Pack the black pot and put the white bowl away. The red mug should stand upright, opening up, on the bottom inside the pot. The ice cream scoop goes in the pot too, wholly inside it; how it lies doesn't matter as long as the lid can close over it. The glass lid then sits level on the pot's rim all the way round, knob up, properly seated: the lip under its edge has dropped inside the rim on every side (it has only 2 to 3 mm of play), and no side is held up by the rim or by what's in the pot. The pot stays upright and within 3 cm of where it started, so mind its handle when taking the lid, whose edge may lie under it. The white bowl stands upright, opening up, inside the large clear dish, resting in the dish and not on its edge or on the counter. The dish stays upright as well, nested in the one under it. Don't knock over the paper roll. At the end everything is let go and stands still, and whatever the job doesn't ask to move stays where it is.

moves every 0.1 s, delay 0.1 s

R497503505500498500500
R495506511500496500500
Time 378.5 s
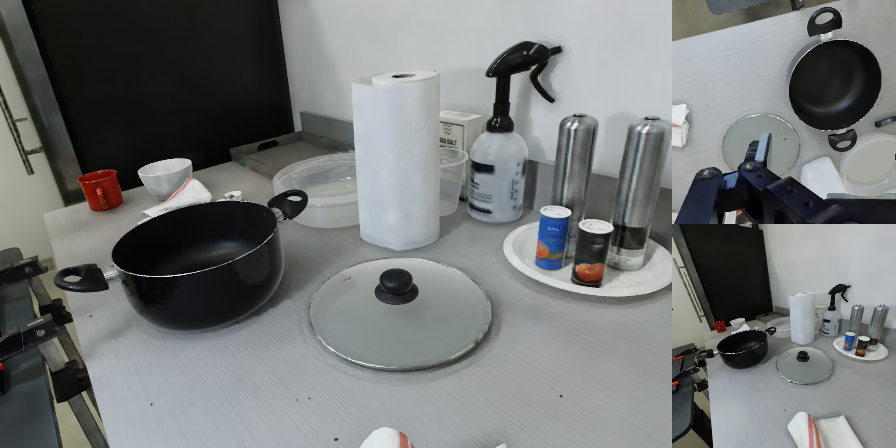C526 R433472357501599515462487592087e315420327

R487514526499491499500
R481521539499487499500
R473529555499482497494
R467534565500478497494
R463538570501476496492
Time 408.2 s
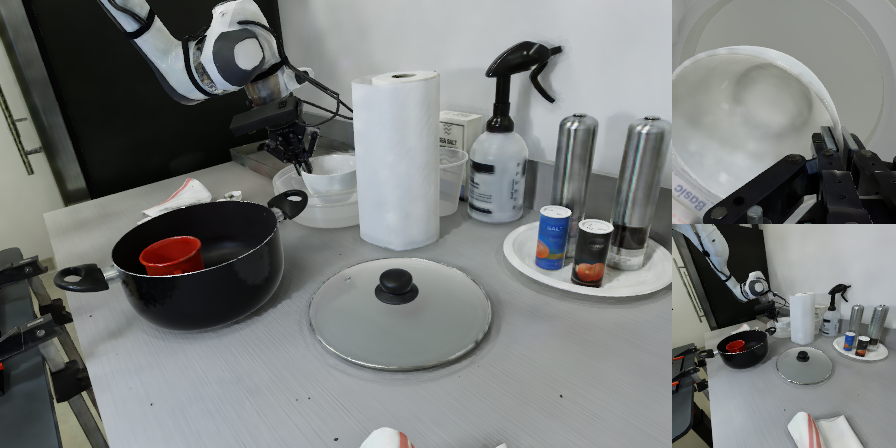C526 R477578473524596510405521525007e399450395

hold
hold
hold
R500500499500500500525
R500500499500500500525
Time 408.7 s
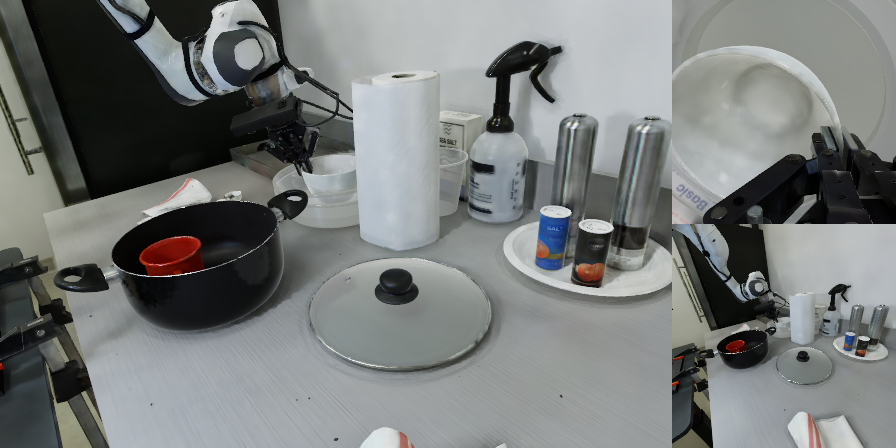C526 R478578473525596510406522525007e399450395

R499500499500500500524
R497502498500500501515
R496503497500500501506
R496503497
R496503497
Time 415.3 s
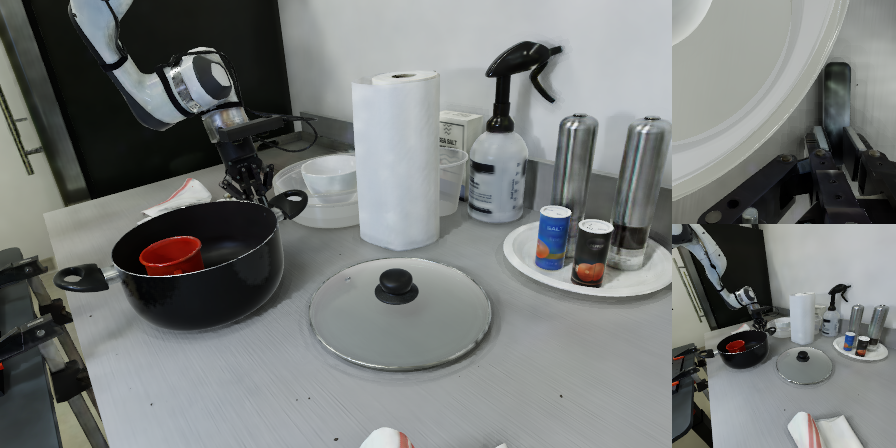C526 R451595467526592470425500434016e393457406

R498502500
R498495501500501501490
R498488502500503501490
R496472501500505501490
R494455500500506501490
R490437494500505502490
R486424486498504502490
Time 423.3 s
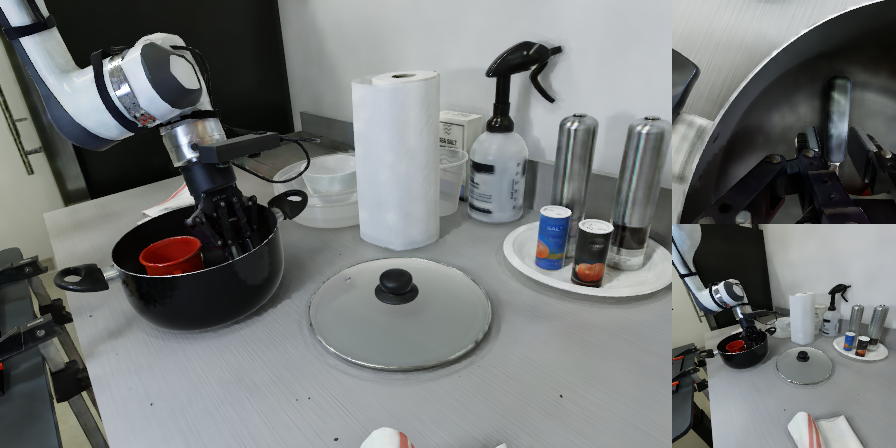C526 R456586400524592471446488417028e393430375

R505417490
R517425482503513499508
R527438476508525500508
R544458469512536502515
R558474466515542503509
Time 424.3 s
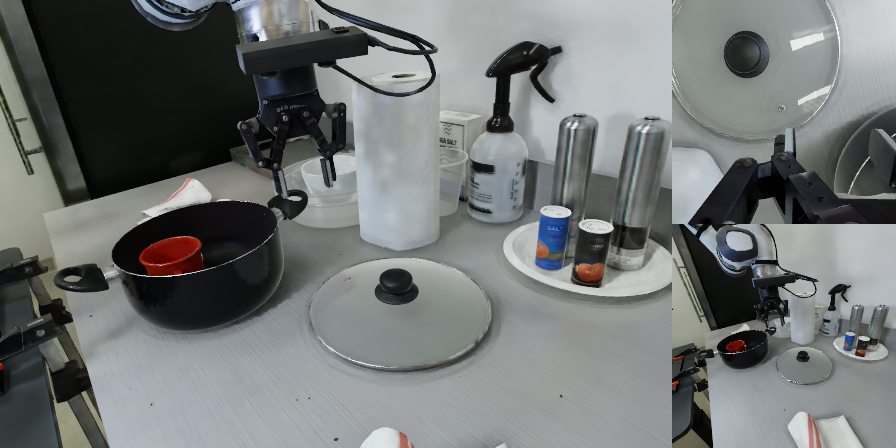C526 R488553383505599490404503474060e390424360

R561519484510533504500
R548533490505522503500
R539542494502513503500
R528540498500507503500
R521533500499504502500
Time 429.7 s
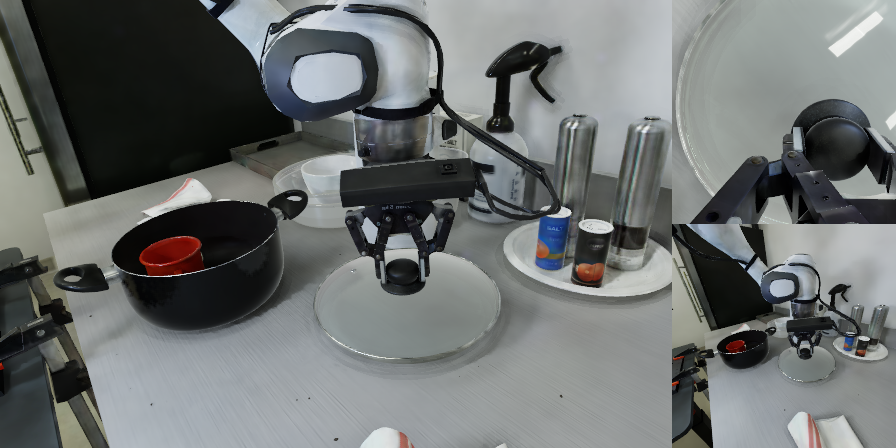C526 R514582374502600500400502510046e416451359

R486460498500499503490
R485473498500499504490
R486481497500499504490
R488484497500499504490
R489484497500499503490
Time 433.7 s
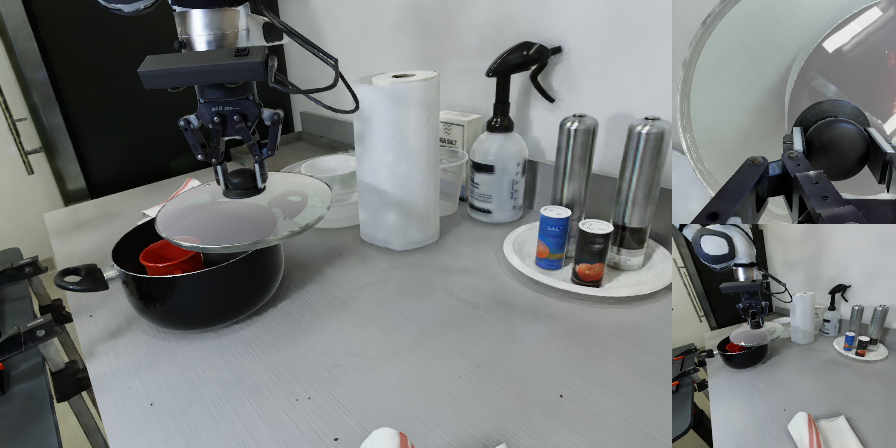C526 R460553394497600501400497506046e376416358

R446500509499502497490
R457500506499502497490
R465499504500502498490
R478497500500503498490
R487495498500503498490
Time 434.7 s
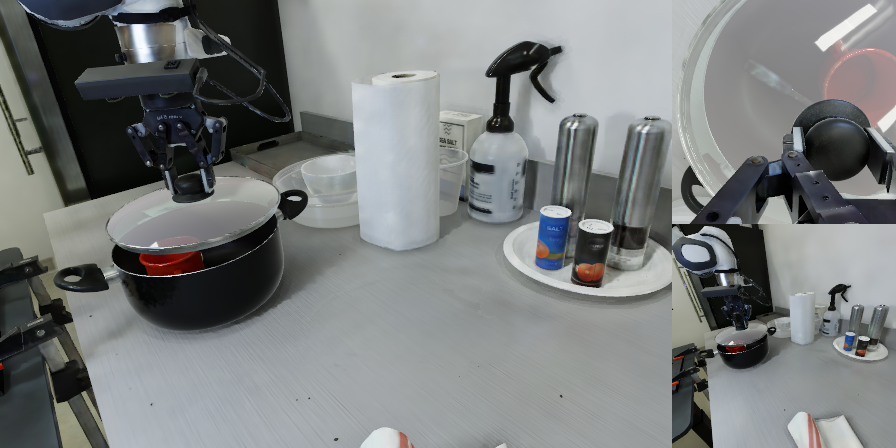C526 R442555399498600500400498507046e366413357

R496496499
R498498499
hold
R502501498
R502501499
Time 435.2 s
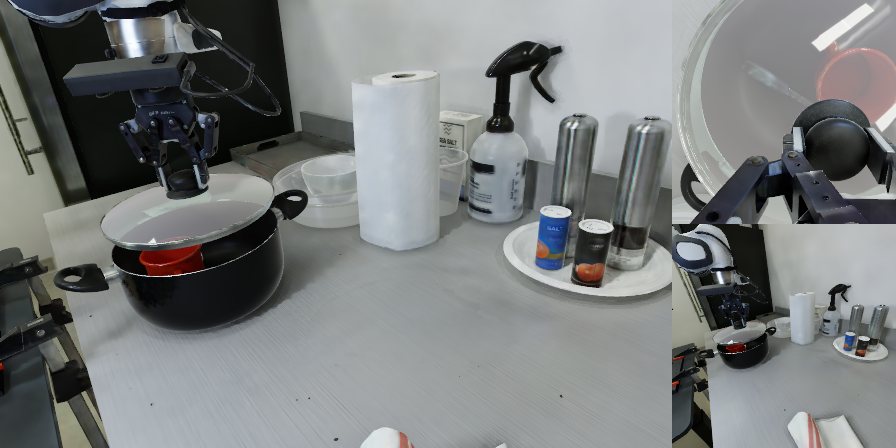C526 R441553399500600500400500508046e363412356

R502501500
R502501501
R501501501
R501501501
R502501501
R502501501
R502501501
R501505500
R501509499
R501513499
R501516499
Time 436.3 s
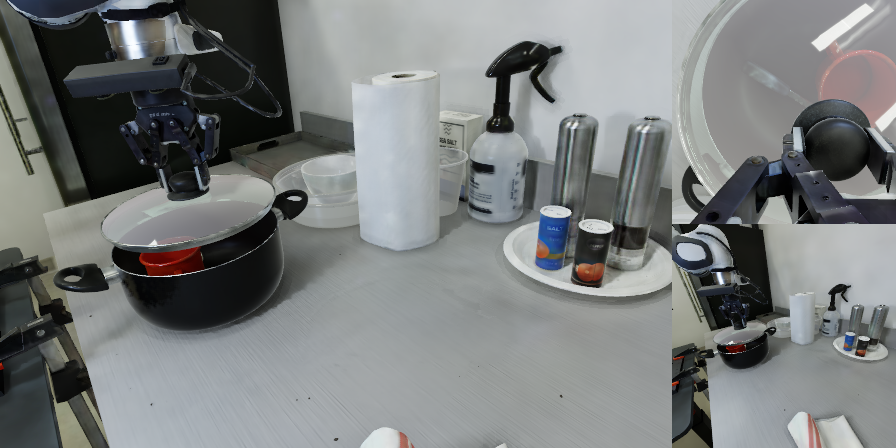C526 R441554399500600500400500508046e364412357

R500517499
R500517499
R500515500
R499513500
R499511500
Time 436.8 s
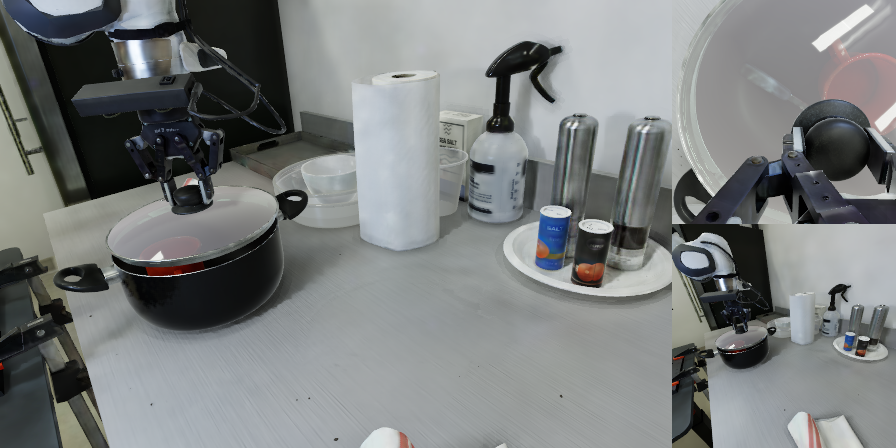C526 R441559398500600500400500508046e368414358

R500510500
R500510499
R500510499
R499508500
R499506500
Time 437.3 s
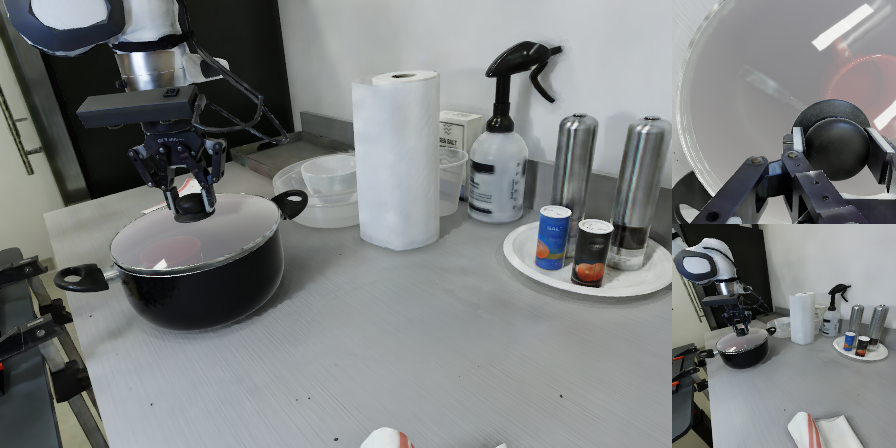C526 R442562398500600500400500507046e370414359

R499505499
R499505499
R499505499
R499505499
R499505499
R498505499
R498505499
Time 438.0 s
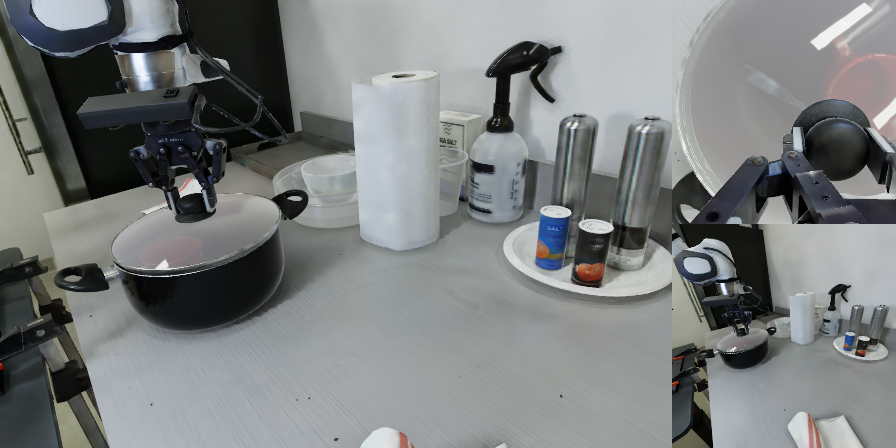C526 R442562399500600500400500508046e371415359

R498505499
R498505499
R498505499
R498504499
R497504498
R497504498
R496504498
R495504498
R495504498
R494504497
R494505497
R494505497
R494505497
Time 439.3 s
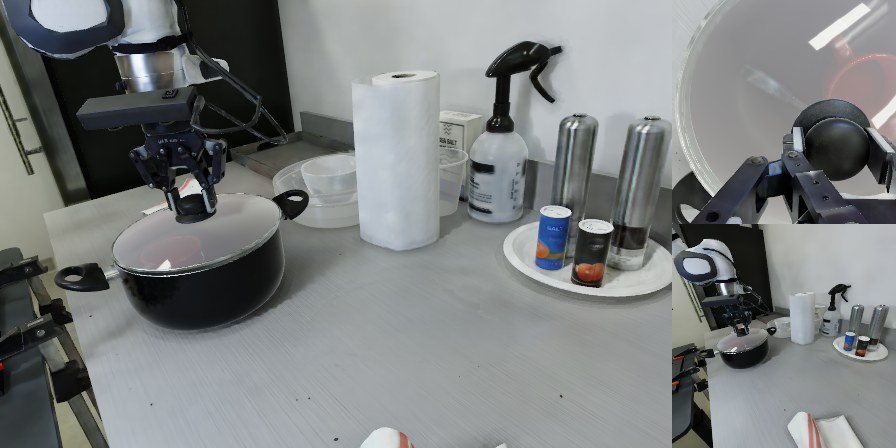C526 R442562399501600500400501508046e371415359

R494505497
R494505497
R494505497
R494505497
R494505497
R494505497
R494505497
R494505497
R494505497
R494505497
R494505497
R494505497
R494503497
R495501498
R495499498
R496497498
R496496498
R497494499
R497494499
R497494499
R497494499
R497494499
R497494499
R497494499
R497494499
R498495499
R500495501
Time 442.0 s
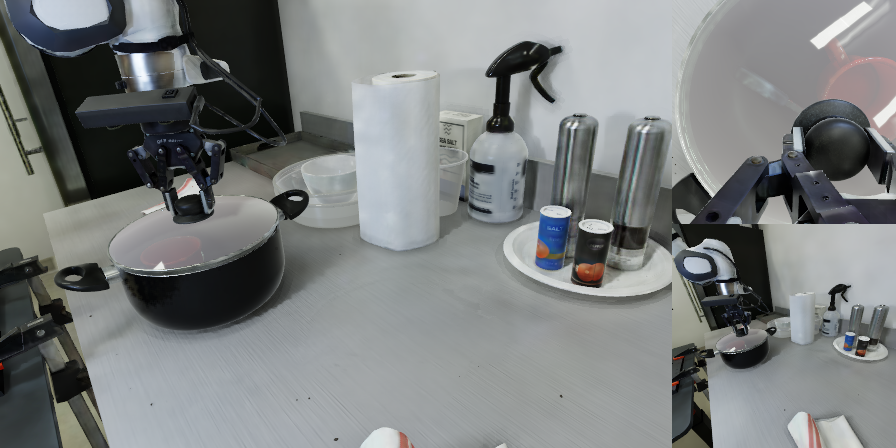C526 R441562398499600499400499508046e371415359

R501494501
R501495501
R501496501
R500498501
hold
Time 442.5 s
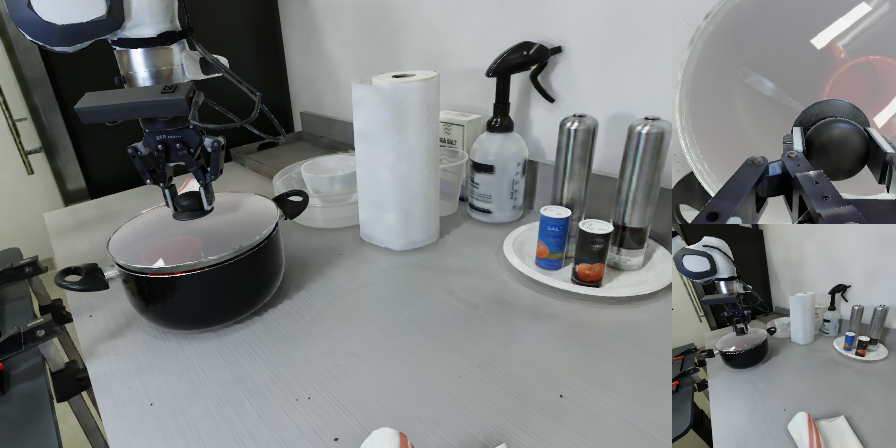C526 R441561398499600500400499509046e370414359

hold
R499501500
R499501501
hold
hold
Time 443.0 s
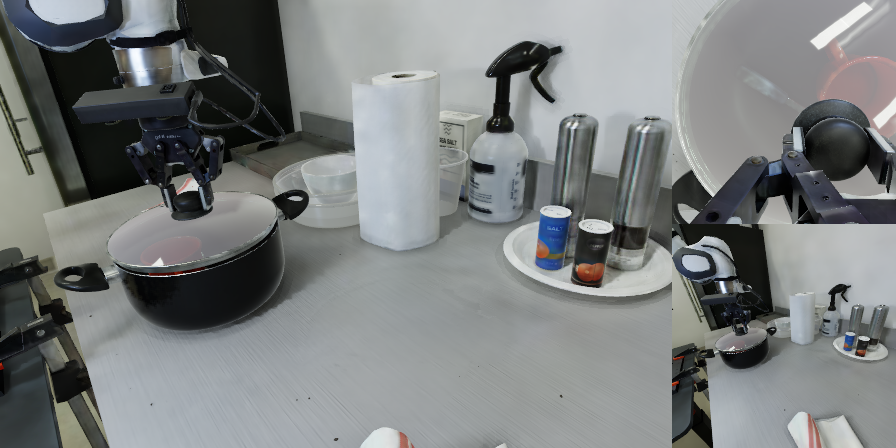C526 R441561398499600500400499508046e369414359

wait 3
R501501500
R501501499
R501502499
R500503499
R501503499
R501504499
R501504499
R502505499
R502505500
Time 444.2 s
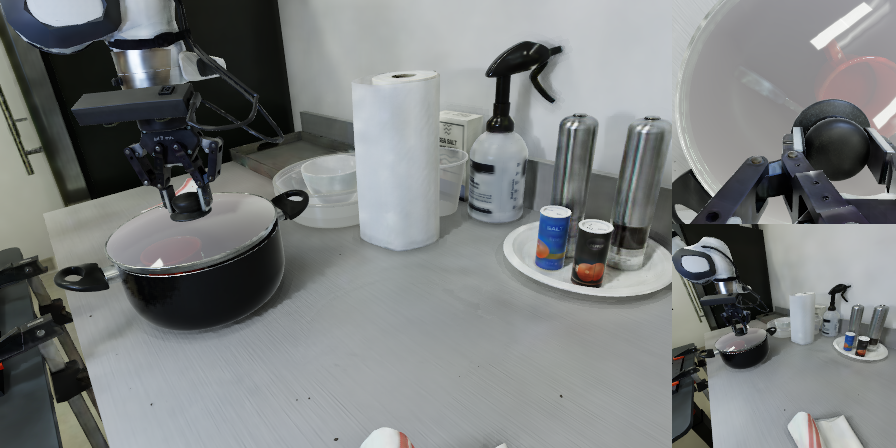C526 R440561398499600500400499508046e369414359

R502506500
R502506500
R502507500
R503508500
R503508500
R503508500
R503508500
R503508500
R503508500
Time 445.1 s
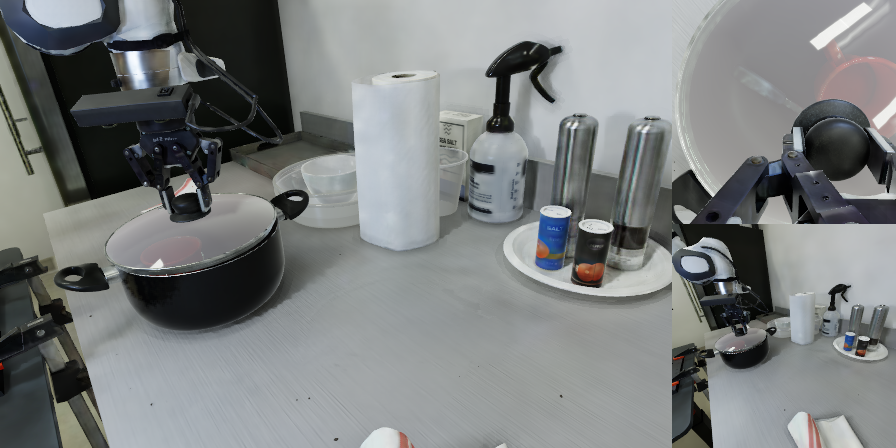C526 R440562398499600500400499508046e369414359

R502508499
R502507499
R501506499
R501505499
R501505499
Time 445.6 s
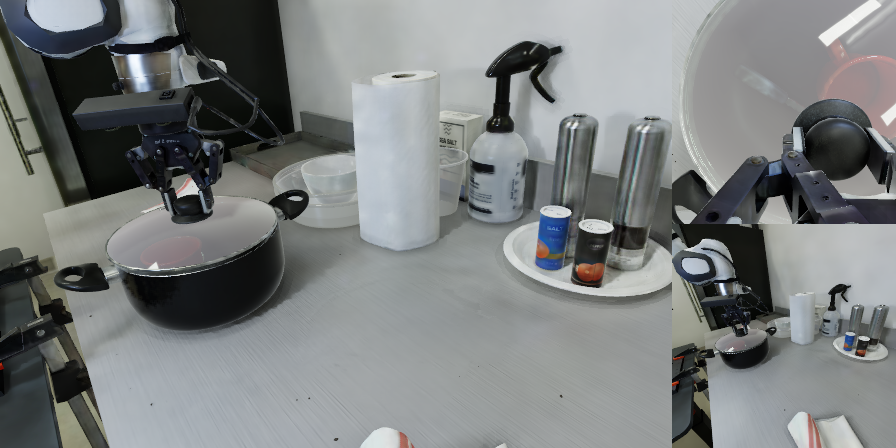C526 R441563398500600500400500508046e370414359

R501505499
R501505499
R500504499
R500504499
R500504499
R500504499
R500503499
R500503499
R500503499
R500503499
R500503499
R500503499
R500502499
R501501500
R502500500
R503499501
R504498501
R505498502
R505498502
R506498502
R504496501
R503495501
R503494501
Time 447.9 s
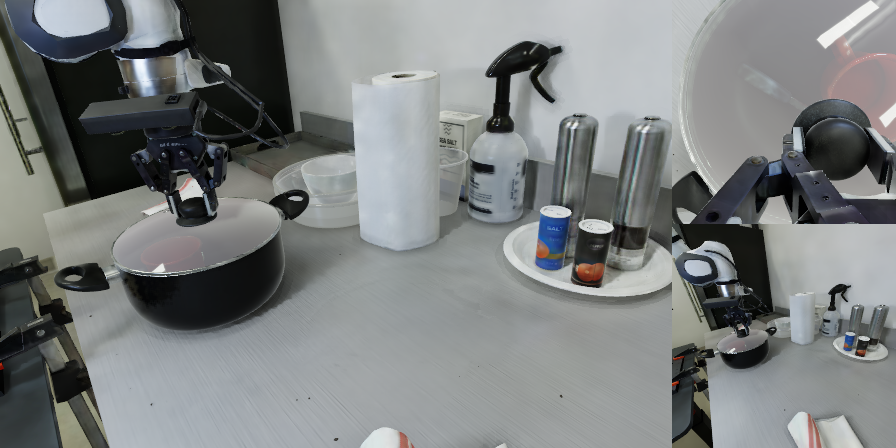C526 R442564399500600501400500508046e372415360

R503494501
R503494501
R502494500
R502494500
R501495500
R501495500
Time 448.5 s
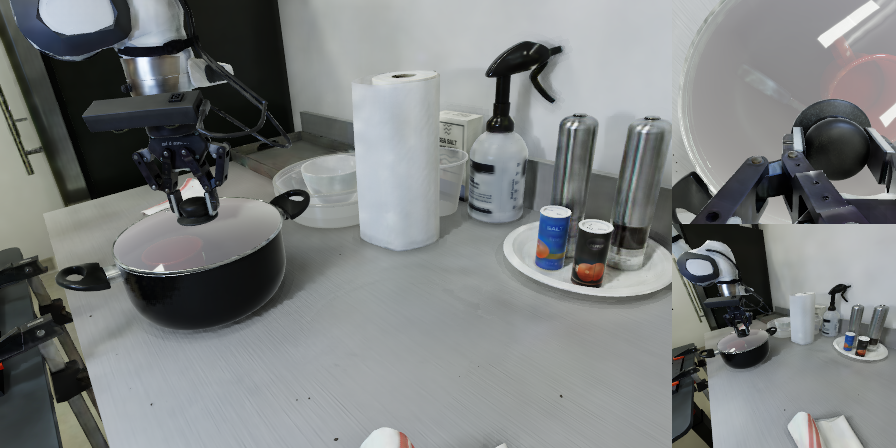C526 R442563399499600500400499508046e372415360

R501496500
R500496500
R500496500
R500496500
R500496500
R500496500
R500497500
R500497500
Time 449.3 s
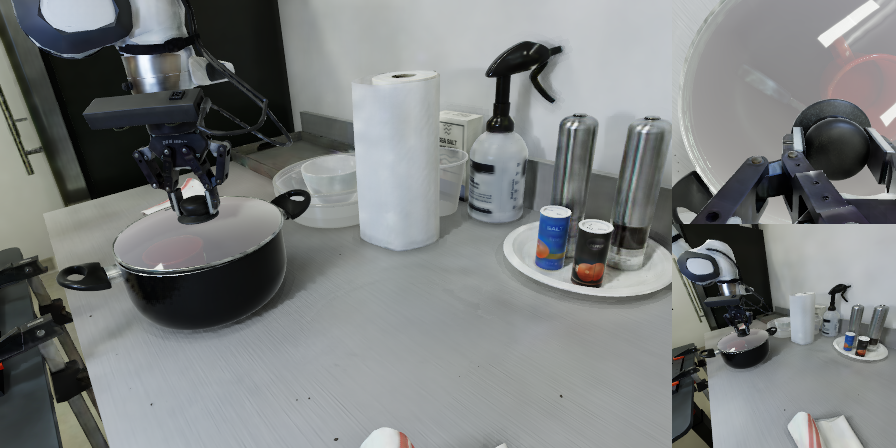C526 R443563399499600500400499508046e372415360

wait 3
R498501500
R498501500
R498502500
R498502500
R498502500
R497502500
R497502499
R497502499
R497503499500500499490
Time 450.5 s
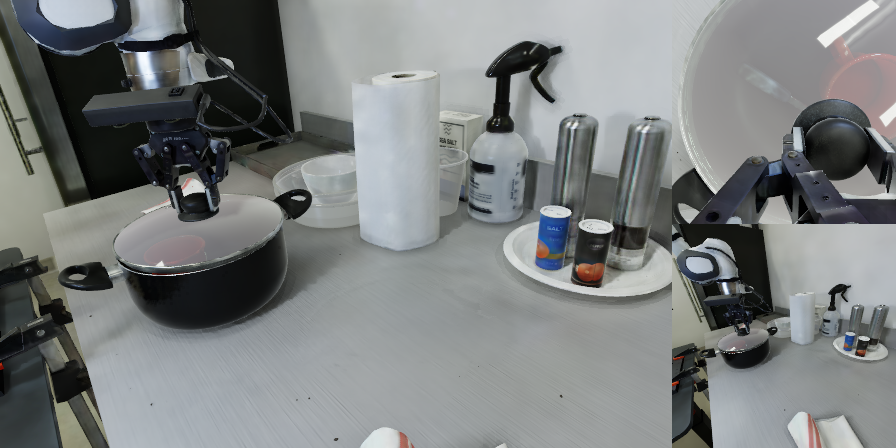C526 R443562399499600500400499508046e371415359

R498503499
R499503500
R500502500501501498490
R501502500
R500503500
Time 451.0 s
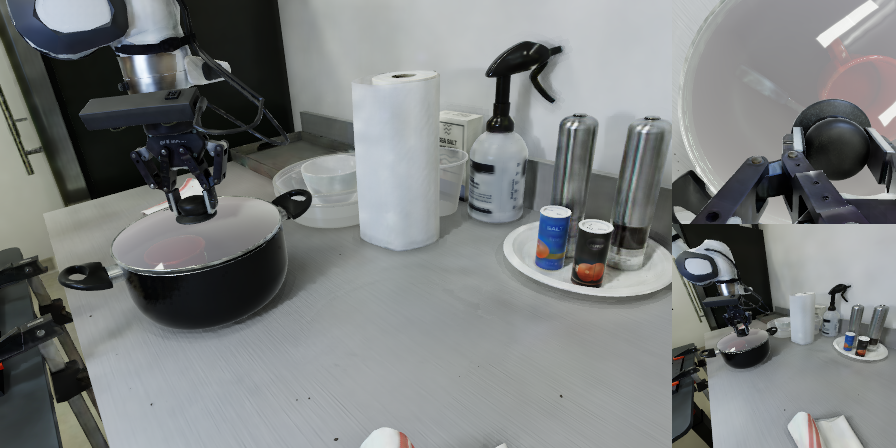C526 R442563399500600500400500508046e371415360

R500503500
R500503500
R501503501
R501502501
R501502501
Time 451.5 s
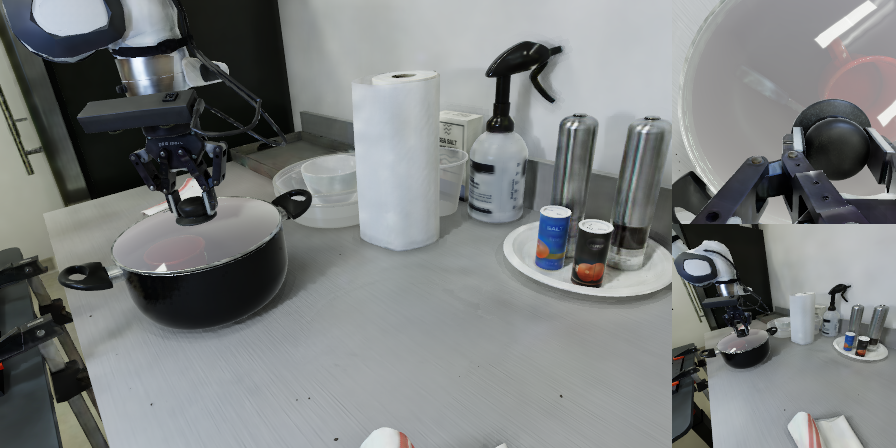C526 R442563399501600500400501509046e372415360

R501502500
R501502500
R501502500
R501502501
R501502501
R501502501
R501502501
R500502500
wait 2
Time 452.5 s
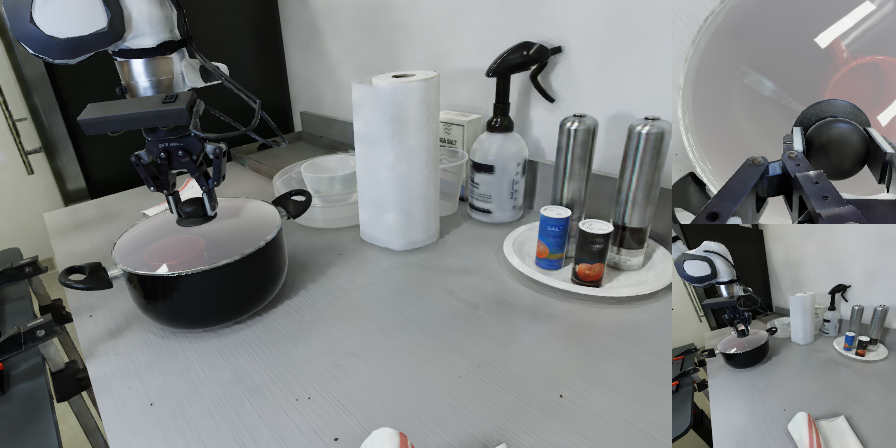C526 R442564399501600500400501509046e372415360

hold
hold
hold
R501500501500500500524
R501500501500500500524
R501500500500500500524
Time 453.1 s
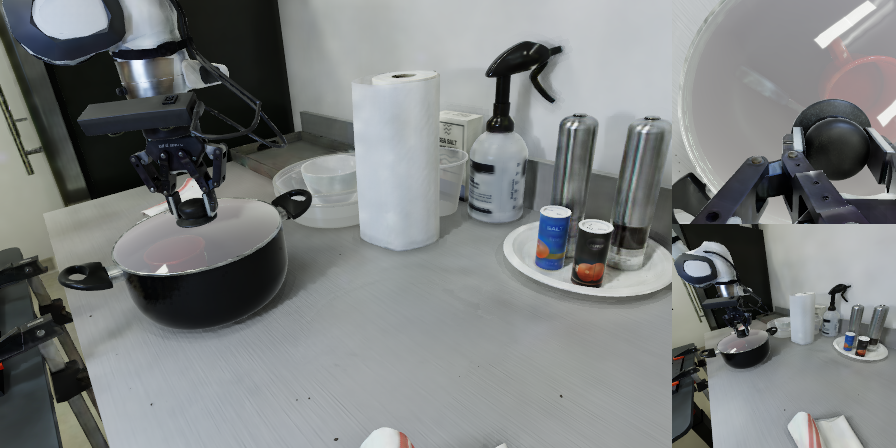C526 R442564399502600501400501509049e372415360

R499500500500500500518
R497502499500500501509
R497502498
R497502498
R497502498
R497502499
R497502499
R498501499
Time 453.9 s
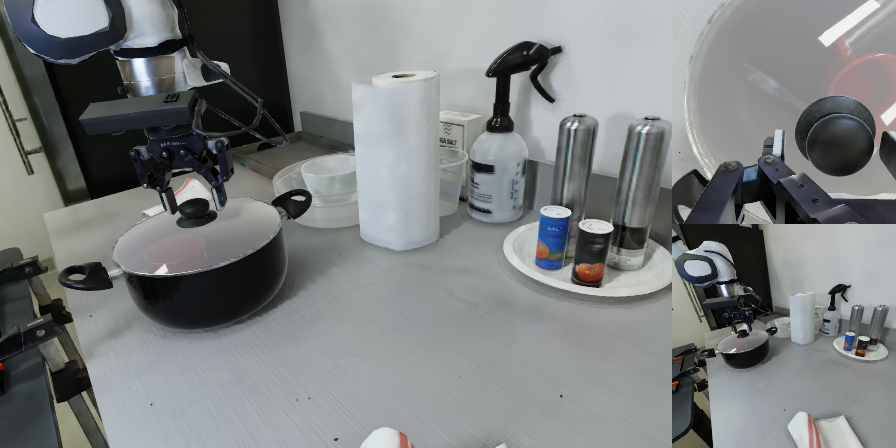C526 R442564399502600501400502509070e372415360

hold
R499495500
R500489500
R499473499
R499457498
R500439495500499500508
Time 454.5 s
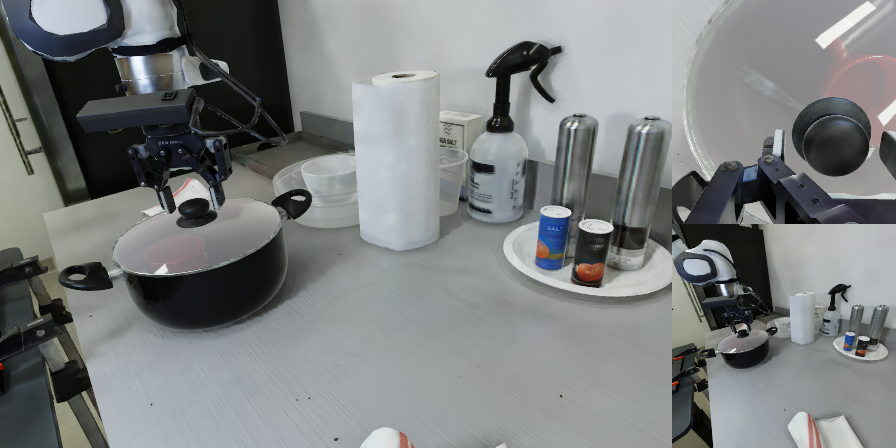C526 R442562398501600500400501510070e369414359

R499427493500499499508
R498426490501499499513
R496429487501499499507
R496445488501499500508
R496460491
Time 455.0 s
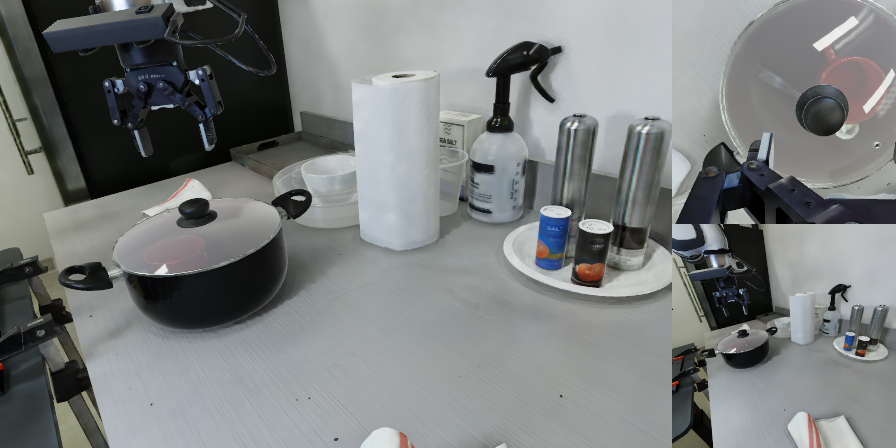C526 R443539395502600500400502510085e353410352

R497477496
R498489499
R499495501
R499497501
R499497501
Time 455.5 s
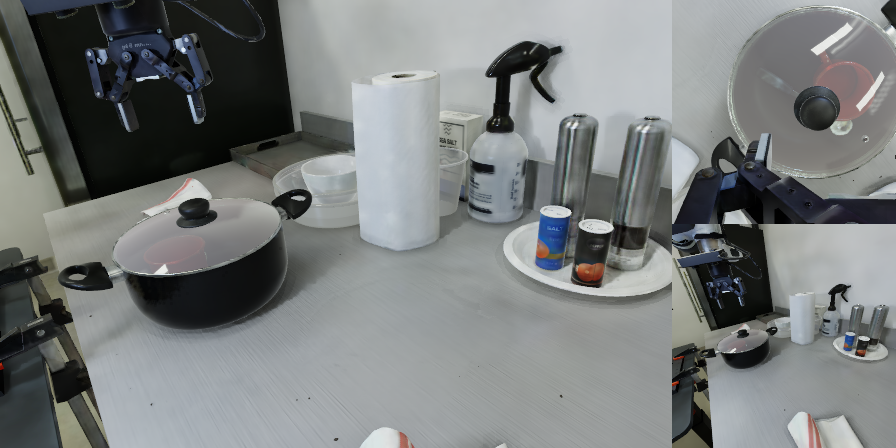C526 R442532393503600500401503510087e345410349

R500497502
R500497501
R501497501
R501497501
R501498501
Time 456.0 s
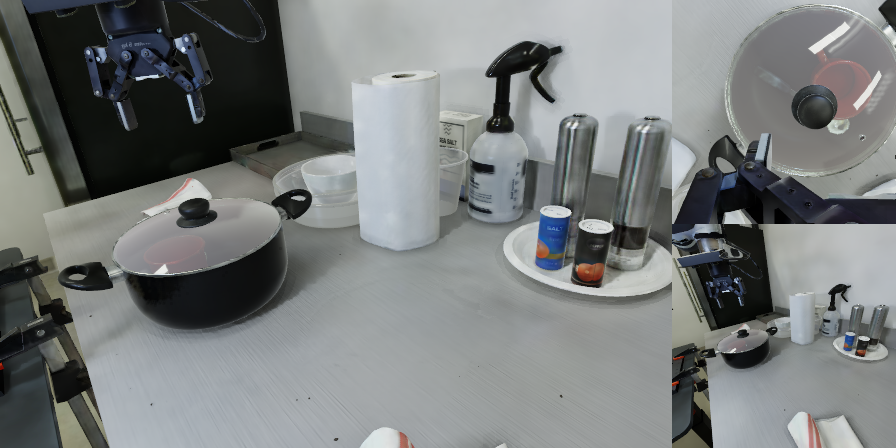C526 R441532394501600501400501509087e345410349

hold
hold
hold
hold
hold
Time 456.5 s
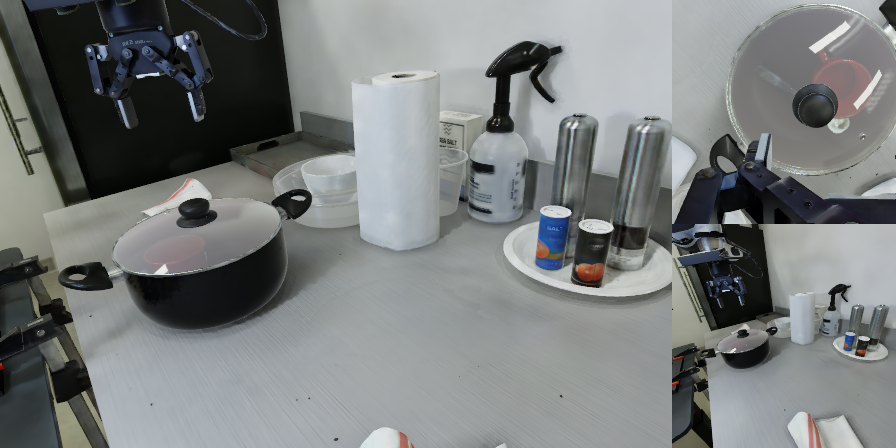C526 R442531394501600501400501509087e345410349

hold
hold
hold
hold
hold
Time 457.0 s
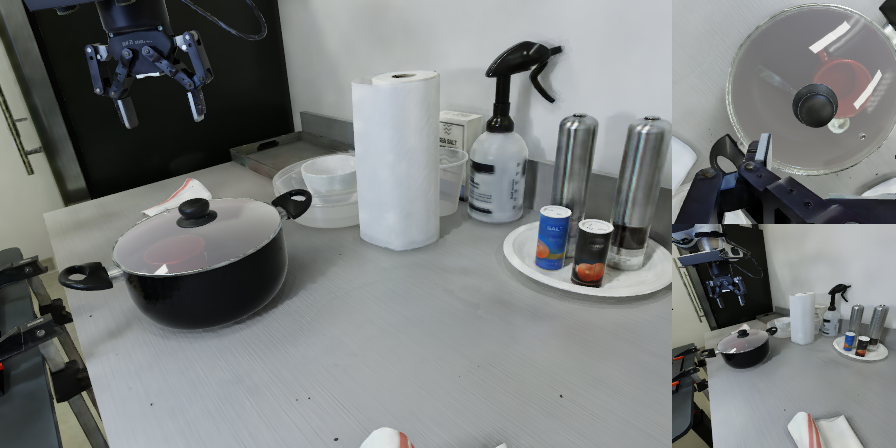C526 R442531394501600501400501509087e345410349

hold
hold
hold
hold
hold
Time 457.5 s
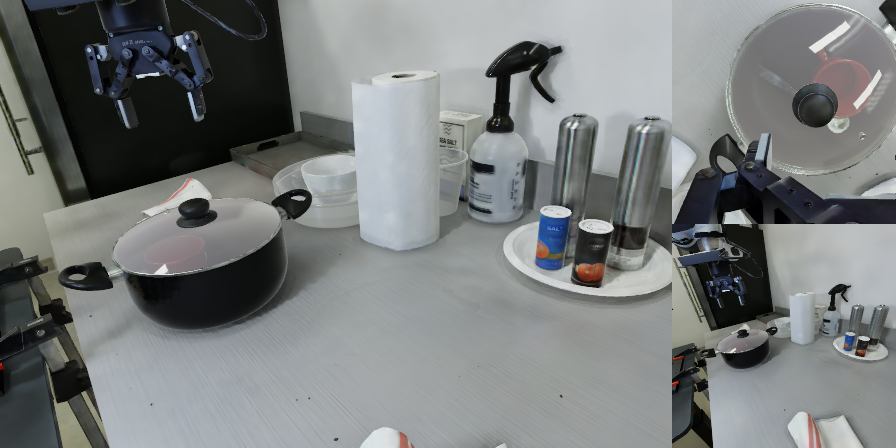C526 R442531394501600501400501509087e345410349

done
